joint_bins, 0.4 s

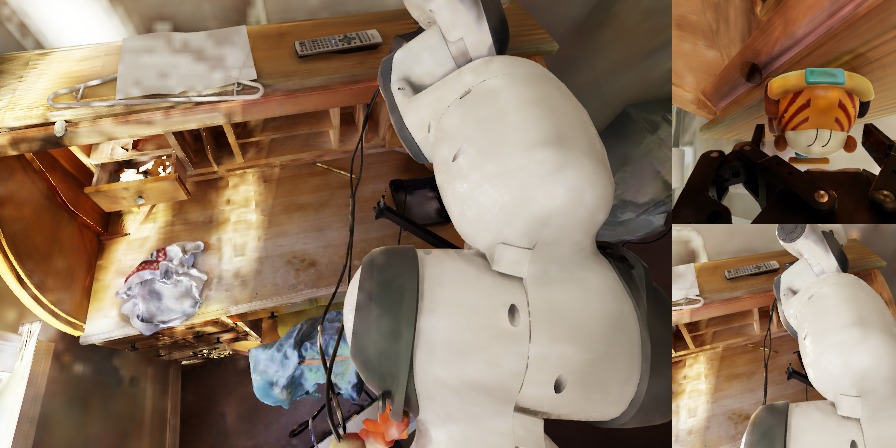R joints -36 22 -6 -82 -39 149 59, 586 612 645, 73 31 -61, -34 94 8, 87. Camera 3 179 1026, 26 42 -87, 85 -53 0

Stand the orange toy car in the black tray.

126 133 129 133 130 128 126 255
